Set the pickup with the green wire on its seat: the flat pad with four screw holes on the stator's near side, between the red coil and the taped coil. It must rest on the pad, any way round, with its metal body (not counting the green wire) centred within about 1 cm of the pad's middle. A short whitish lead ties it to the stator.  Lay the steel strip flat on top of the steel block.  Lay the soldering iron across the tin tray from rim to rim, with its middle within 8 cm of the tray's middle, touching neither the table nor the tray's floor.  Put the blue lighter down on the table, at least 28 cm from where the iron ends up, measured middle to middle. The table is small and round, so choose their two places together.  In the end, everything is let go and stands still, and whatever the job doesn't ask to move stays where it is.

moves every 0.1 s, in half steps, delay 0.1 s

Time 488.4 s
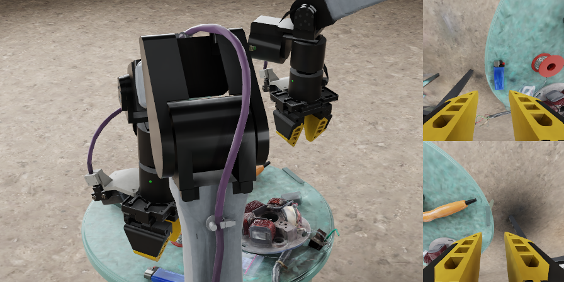C528 R540647515498600504588499547031 L482646437498600503543498590043

R489514487492504498500 L517516509494492494500
R487512487492504498500 L517514509496494496500
R487514485492504496500 L515512511496494496500
R489510487494504498500 L513508509498494496500
R489502489 L510504505496494496500
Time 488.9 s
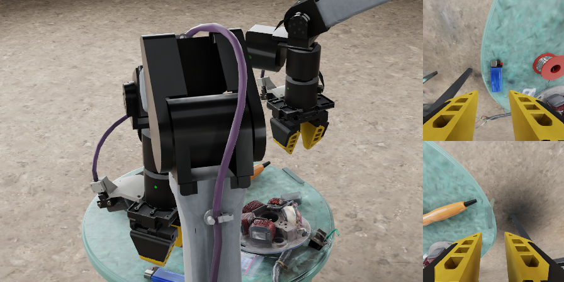C528 R539650514500600502589499545031 L484649438499600501541499591043

R490496491 L508500502496496496500
R492496492 L508500502
R494496492 L508500502
R494496492 L506500500
R494496492 L506500496
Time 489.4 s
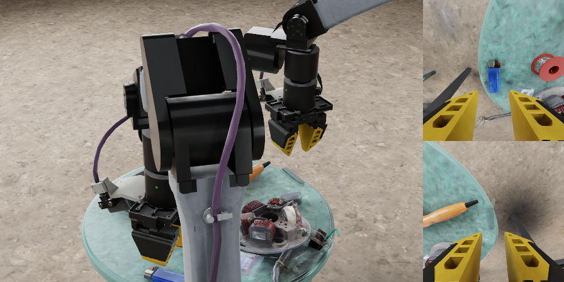C528 R538651513499600501590500544031 L484650439500600502540498591043

R498498494 L506500492
R504500494 L504500492
R510502497498500494500 L502500492
R510500497 L500500494
R510500497 L500500494
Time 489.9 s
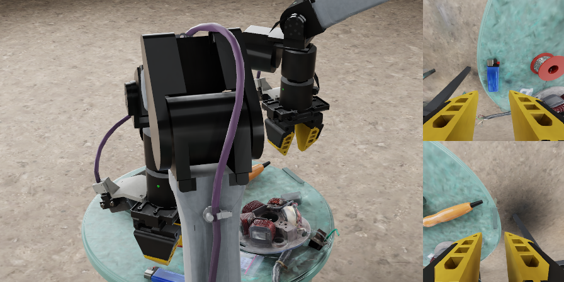C528 R537650513499600501590501544031 L485650439501600500540499592043

R508500496
R506500498
hold
hold
hold
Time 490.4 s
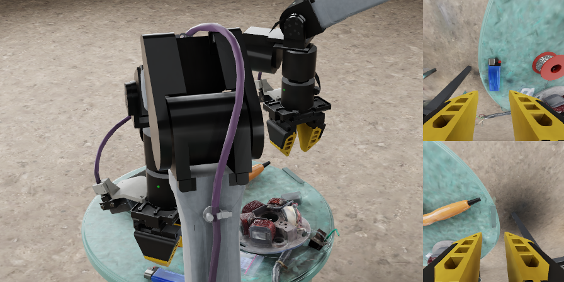C528 R538650512500600500590500544031 L485650439501600499540500592043

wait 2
R500522500500498500500 L500516500
R500538500502496498500 L502530500
R500544500 L502536500502500502500
R500550502502496498495 L502544500
R498546506504496500495 L502544502
R496544508504498502500 L502540506
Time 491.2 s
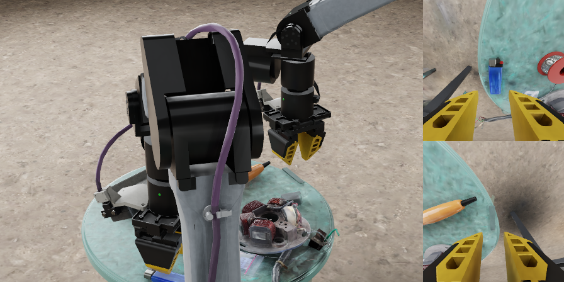C528 R539655511504600499589497545027 L485653438502600499540501592043

R496536508506498504500 L502534506
R496532508506498504500 L502530506
R496530508506498504500 L500530504
R496532508506496504500 L502530502
R498534506 L502532500
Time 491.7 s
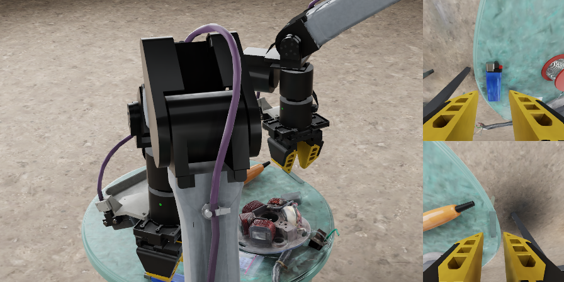C528 R538659512503600499589498545026 L486657439501600500540500592043

R498534506 L502530500
R498526506 L502524500
R498520508 L502518500
R498516506 L502516500
R500516506 L502516500
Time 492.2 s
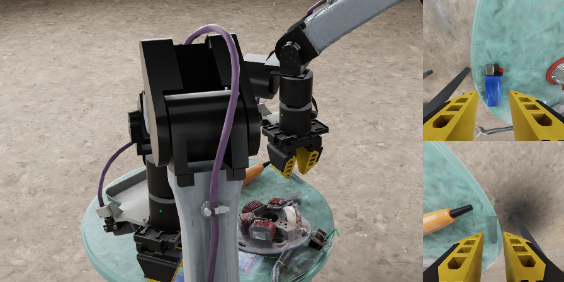C528 R538662512503600499589498545026 L485659439501600500540500592043

R500516506 L502516498
R502516506 L500512498
R502512506 L500506500
R500508506
R500508506
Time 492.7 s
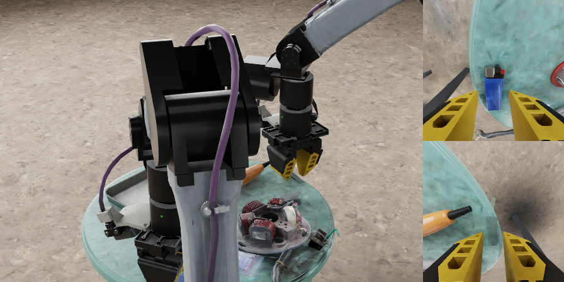C528 R538663512502600499589498545026 L486661439501600500540499592043

R502508506
R502508504
R502508504
R502508504
R502508504
R502508504
R502508504
R502508504
R502508504502500498474 L500500500500500500471
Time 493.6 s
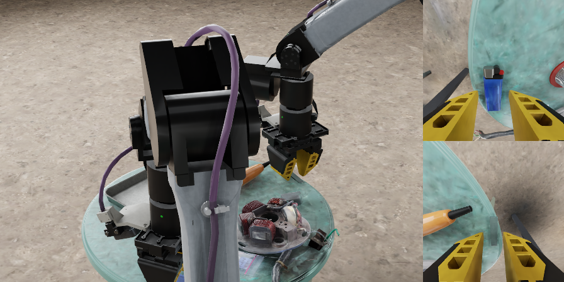C528 R538663512502600499589498546026 L486661439501600501540499592043

R502508504502500498474 L500500500500500500471
R508506506502502496491 L500500500500500500485
R510506507502502496492 L500500500500500500491
R510506505502502496492 L500500500500500500491
R508506504 L500500500500500500491
R508476504 L500488500
R510446505 L500476500
R508438504 L500472500
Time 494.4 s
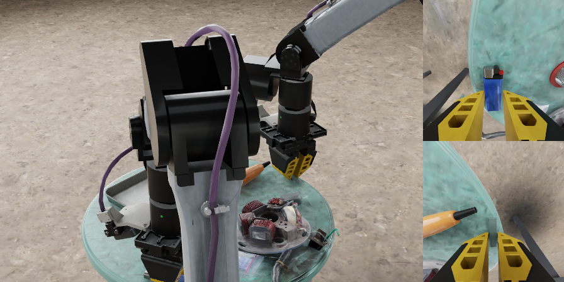C528 R537663512501600500589499546009 L486661439501600501540499592024

R504424494500492498492 L502458500
R497412486500482502492 L504444500
R497418478498468504492 L510442505504494500490
R496424472498456506492 L514442507506490500490
R494436470498448506492 L520448505506484500490
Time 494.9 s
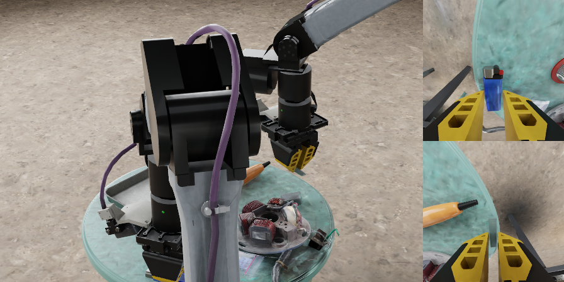C528 R538658511505600501584495554009 L487659438502600497539502592024

R494442470498444506492 L520450507508480500490
R492446467498442506492 L524456507508476500490
R492448467498442508492 L526460508510474501490
R494450466498442508492 L526462506508474500490
R496452466498442506492 L528466502508474500490
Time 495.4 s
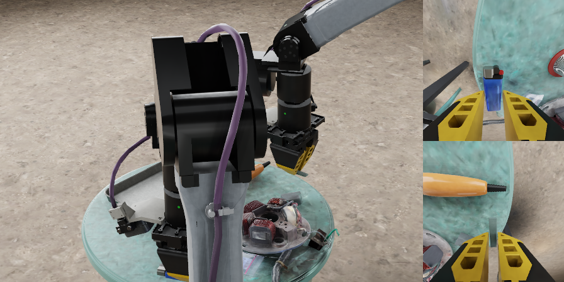C528 R537657506505600502562496579009 L492657437502600497528502596024

R498456464498442506492 L528470500506472500490
R500458464498442506492 L528472496506472500490
R502460464498442506492 L526474494506472500490
R498458466498442506492 L527476492506472500490
R496460466498442506492 L526476496506472500490
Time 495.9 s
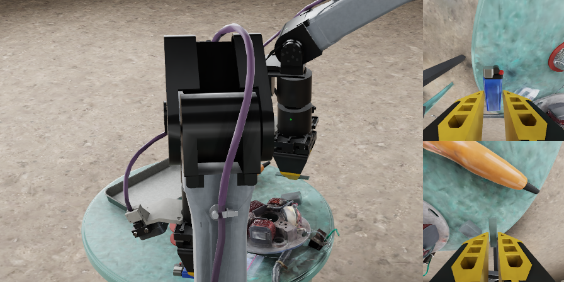C528 R536656500505600502531496595009 L497656437501600498514502599024

R494460466496442508492 L526476498506472500490
R496460464496442508492 L526478500508472500490
R496460464496442508492 L526478498508472500490
R494460464496442508492 L522484499508476500490
R492462465496442508492 L516490505510480501490
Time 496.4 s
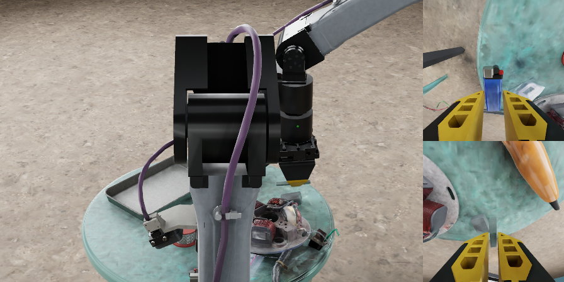C528 R536656494505600503496497600009 L503657435501600496499504600024

R494470474495456510492 L508492508510486501490
R495478482495470510492 L504492508510490501490
R493480488495482510492 L501490512510496499490
R487480489495488512492 L499492510508498500490
R483482487497490514492 L499494510508498500490
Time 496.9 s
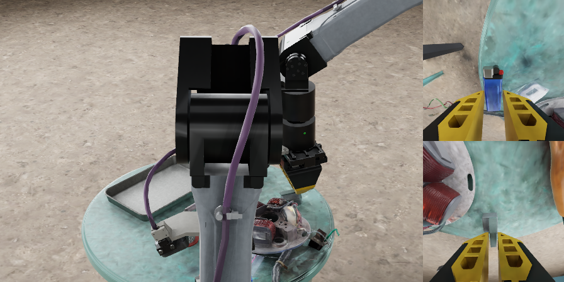C528 R537658492507600503474499597009 L505659435501600497493503600024

R485486485495492512492 L500496508508498500490
R485482487495494512492 L500496506506498500490
R485480487495496512492 L500492506
R485480487495496510492 L500490508
R487480487495496510492 L500490506
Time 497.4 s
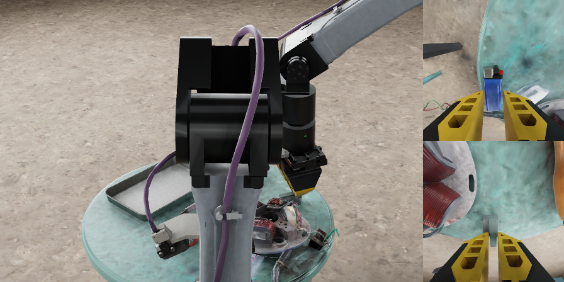C528 R537659491506600503472498596009 L505660435501600498492502600024

R487480487495496510492 L500490506
R487480487495498510492 L500490506
R487480487495498510492 L500490506
R490480491496500508492 L500490504
R492482494496500506492 L500490504
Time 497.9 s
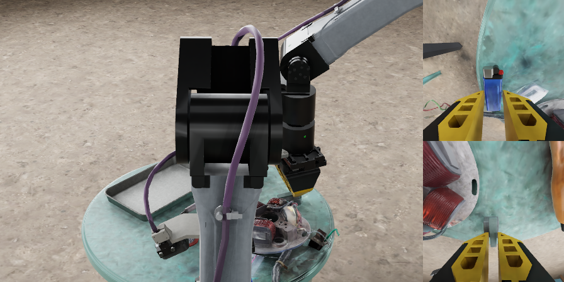C528 R536658491503600504470497595009 L505660436501600499492501600024

R496486496496500504492 L500490504
R498492496 L500492504
R500494498 L500494502
R500496500
R500496502
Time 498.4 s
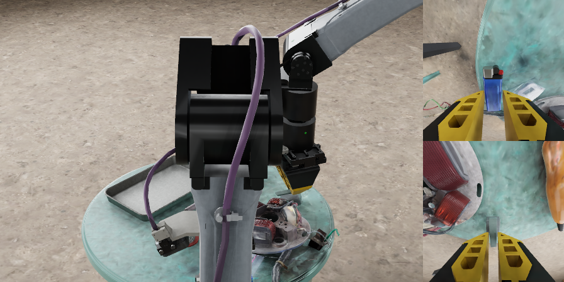C528 R535657490501600502470498595009 L505658436501600500492500600023

R500496502
R500496502
R500496502
hold
hold
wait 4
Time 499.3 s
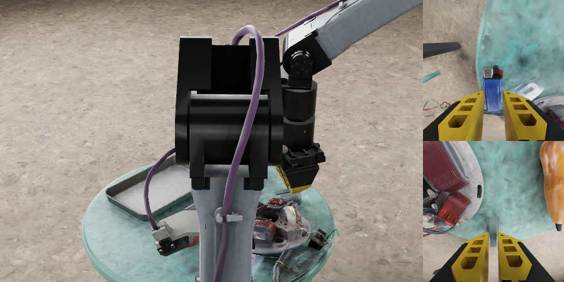C528 R535656490501600502470499595009 L505658436501600500492500600023

hold
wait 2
R504508500 L500508500
R508514502 L500514498
R508518502 L498518496
R508522500 L498520496
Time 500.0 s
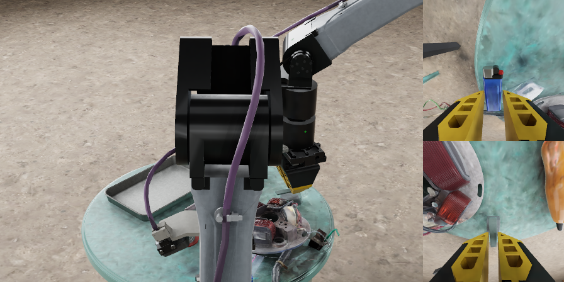C528 R535656490501600502470499595009 L505659436501600501492499600024

R508522500 L498516498
R504520500 L500512500
R502518502500500502514 L498512498498500500514
R500518502500500502512 L498512496498500500513
R500518502500500502509 L498512496498500500509
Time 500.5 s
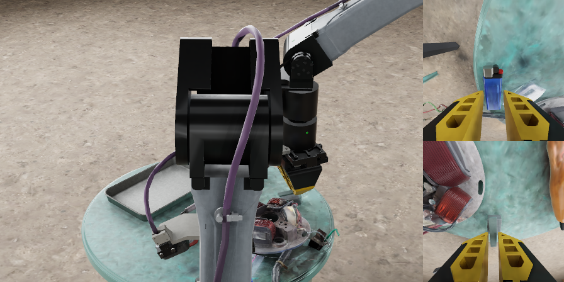C528 R536657490502600502469499595015 L505660436501600502492498600031

R500518502 L498510494
R500514502 L498508496
R498510502 L498506498
R496468502 L500468498
R496426502 L500430498
